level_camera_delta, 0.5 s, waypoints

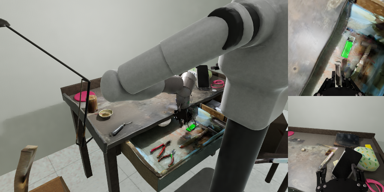R 422 373 1055, -74 28 61, 64 1 77, 70. L 191 556 755, 14 94 32, 92 0 -40, 15. Camera 542, 0 48 88, 100 0 0

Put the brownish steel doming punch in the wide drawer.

L500561500499500500485
